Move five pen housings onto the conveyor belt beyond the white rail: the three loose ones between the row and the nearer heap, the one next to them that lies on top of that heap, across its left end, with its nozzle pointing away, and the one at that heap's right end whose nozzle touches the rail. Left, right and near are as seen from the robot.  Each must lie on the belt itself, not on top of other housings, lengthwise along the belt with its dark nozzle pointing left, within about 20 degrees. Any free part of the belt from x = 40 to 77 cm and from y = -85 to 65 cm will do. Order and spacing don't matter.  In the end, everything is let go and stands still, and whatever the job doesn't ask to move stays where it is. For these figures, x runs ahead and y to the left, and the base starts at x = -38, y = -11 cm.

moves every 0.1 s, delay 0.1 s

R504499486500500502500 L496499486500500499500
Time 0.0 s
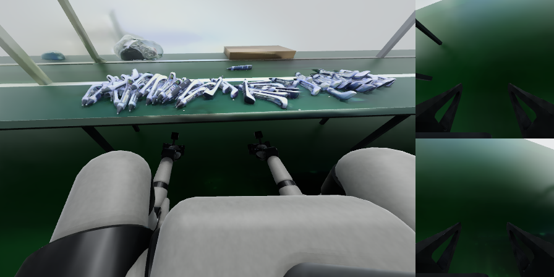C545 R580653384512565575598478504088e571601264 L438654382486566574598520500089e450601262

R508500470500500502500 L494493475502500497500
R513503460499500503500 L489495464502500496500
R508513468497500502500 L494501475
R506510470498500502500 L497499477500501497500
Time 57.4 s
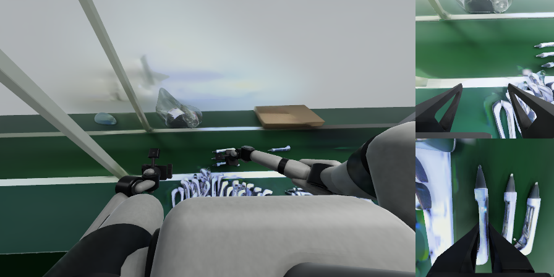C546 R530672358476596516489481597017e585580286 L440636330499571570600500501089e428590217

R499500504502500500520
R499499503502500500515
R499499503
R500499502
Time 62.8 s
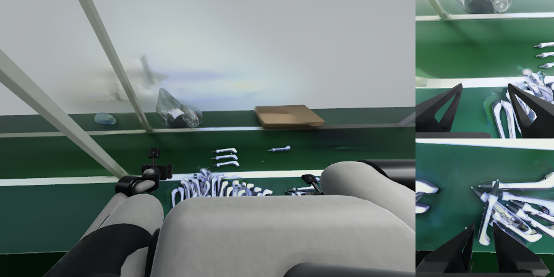C546 R619661293499598521600500506035e621533255 L440636330499571570600500501089e428590217

R505500495499503501500
R505500494499503502500
R505500494500503502500
R504500495
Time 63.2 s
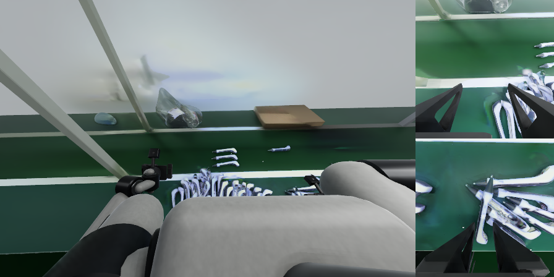C546 R621661293499598521600500503035e621533255 L440636330499571570600500501089e428590217

R501499496
R499499498
R499499498
R499499498
R498499498
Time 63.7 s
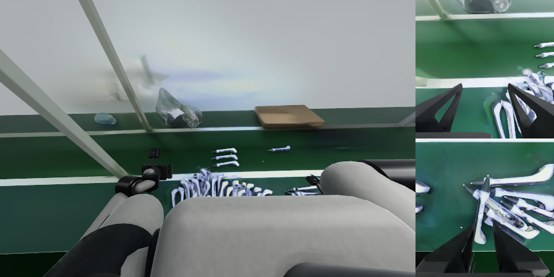C546 R622661292499598521600500502035e621533255 L440636330499571570600500501089e428590217

R499499498
hold
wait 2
R498502495499503500500
R496504490499505500500
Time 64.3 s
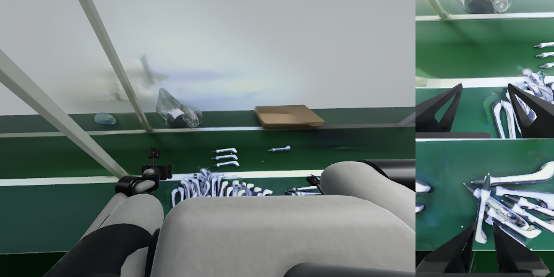C546 R621661291498598520600501500035e621533255 L440636330499571570600500501089e428590217

R495506487500505499500
R495507488500505499500
R492508487500506500500
R492508488500506500500
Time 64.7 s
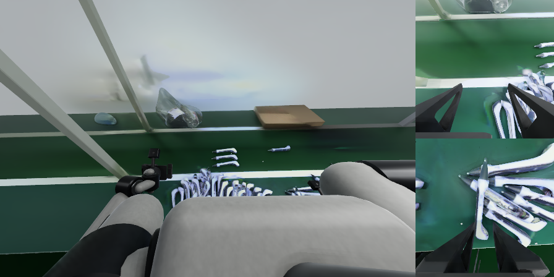C546 R621663287501598520600500494035e621534255 L440636330499571570600500501089e428590217

R493509489499505500500
R494511491500505500500
R497512495500503499500
R498514496
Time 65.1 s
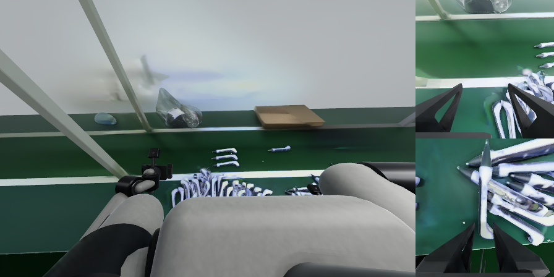C546 R618667283501598520599501487035e621538253 L440636330499571570600500501089e428590217

R499513498
R499511500
R500510499
R501509499
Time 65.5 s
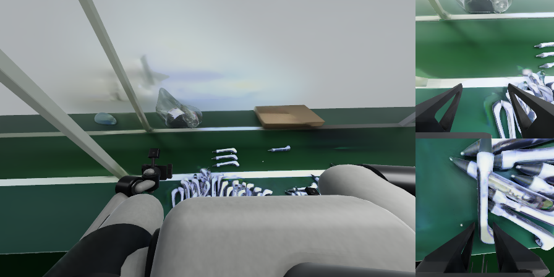C546 R618671282501598519599501486035e621542252 L440636330499571570600500501089e428590217

R500505500500500499495
R500502500500500499495
R500501500500499499495
R500500500500499499492
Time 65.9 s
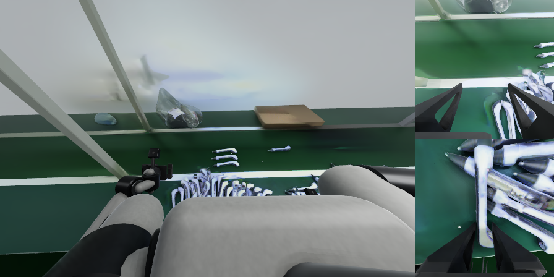C546 R618673282501598519599501486031e621544251 L440636330499571570600500501089e428590217

R501500500500499499495
R501500500500500499492
R501500500500500499495
R500500499500500500495
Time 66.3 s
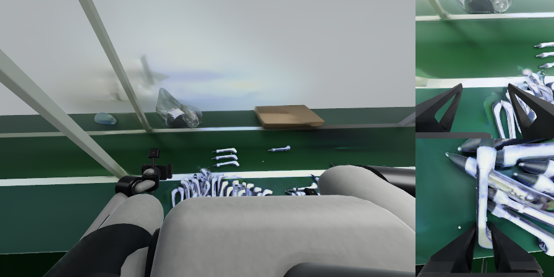C546 R618673282502598519599501486026e621544251 L440636330499571570600500501089e428590217

R500494499500500500506
R500488499
R501479503
R502474507501500500506
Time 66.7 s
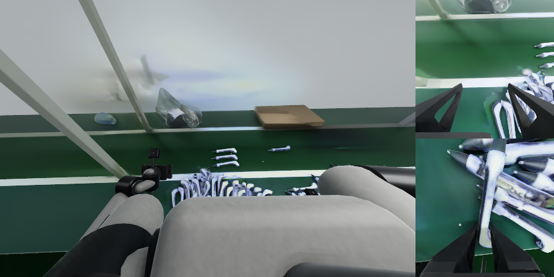C546 R618672281502598518599501487024e621542252 L440636330499571570600500501089e428590217

R503468522
R503466529501500500506
R500500500
R500500500500500500506
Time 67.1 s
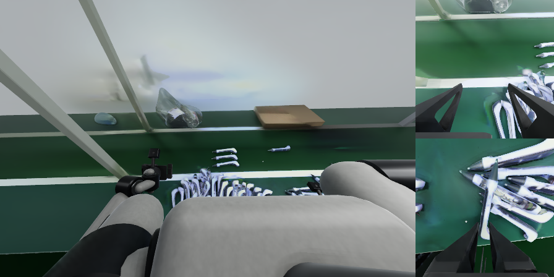C546 R619662287503598519599499487020e621534254 L440636330499571570600500501089e428590217

R496501493
R494494504499500502506
R502494508
R502496505501501500506
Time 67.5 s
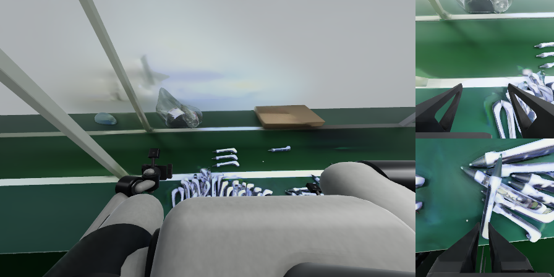C546 R617664284502599517599500488016e621534254 L440636330499571570600500501089e428590217

R502496503
R501497503501501500506
R501497503
R500498502501500500506
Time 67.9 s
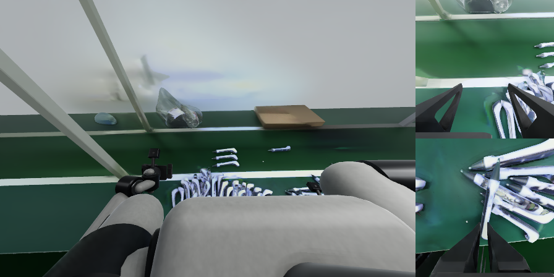C546 R618663285502598517599500487012e621534254 L440636330499571570600500501089e428590217

R500498502
R500499501500500500506
hold
R499499500500500500506
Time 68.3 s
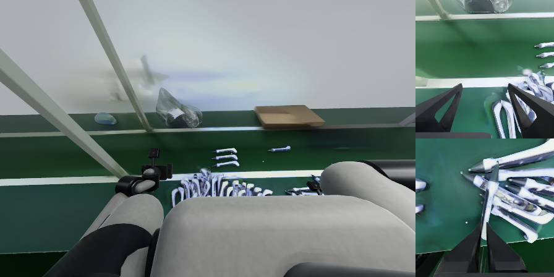C546 R618663285502598518599500487008e621534254 L440636330499571570600500501089e428590217

hold
R500499500500500500506
hold
R500499500500500500506
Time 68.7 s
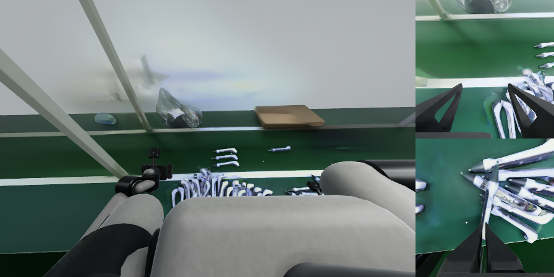C546 R618663286502598518599500487005e621534254 L440636330499571570600500501089e428590217

hold
R500499500500500500506
hold
R500499500500500500506
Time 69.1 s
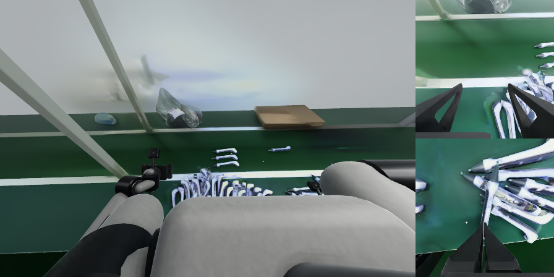C546 R618663286502598518599500487000e621534254 L440636330499571570600500501089e428590217

hold
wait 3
R502497503501504500528
R503496506501507500528
R504495507502507500521
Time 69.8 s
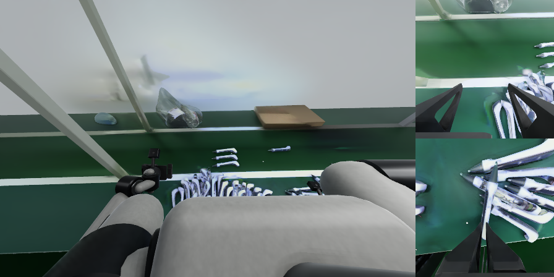C546 R618662286502598518599501484015e621533254 L440636330499571570600500501089e428590217

R504495507502507499510
R504496506501507499507
R504496506501507499505
R503497505501506499500
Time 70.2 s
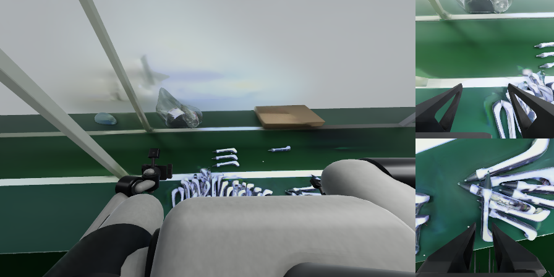C546 R620660289504598519597501474031e621532254 L440636330499571570600500501089e428590217

R501498502501503500500
hold
hold
hold
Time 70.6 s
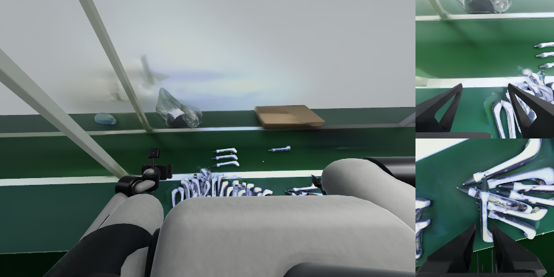C546 R620660290506598520596500471031e621532254 L440636330499571570600500501089e428590217

hold
R498504497
R497508493
R496511489
R495513486
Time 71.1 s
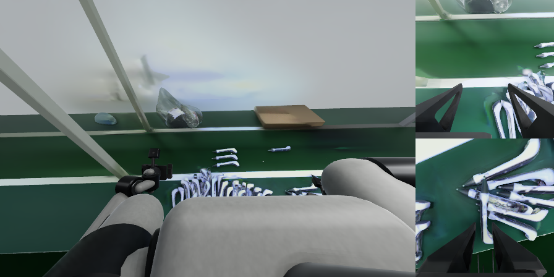C546 R620661290506598521595501470031e621533254 L440636330499571570600500501089e428590217

R495513486
R495513488
R497513490498500500500
R498514491
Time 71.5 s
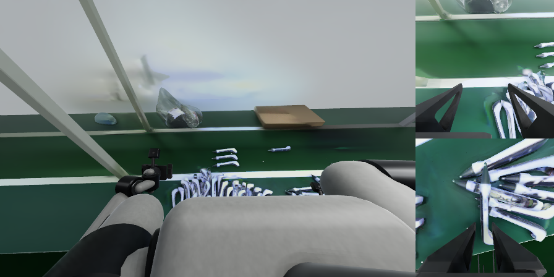C546 R619666286505598521595502469031e621537253 L440636330499571570600500501089e428590217

R498513493
R498512496
R499512497
R500511496
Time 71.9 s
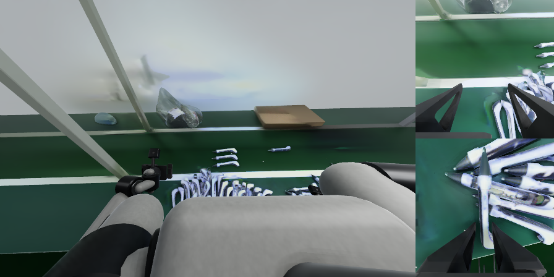C546 R618670285505598520595502469031e621542252 L440636330499571570600500501089e428590217

R499510496
R499509496
R499506497499499500495
R499503496499499500495
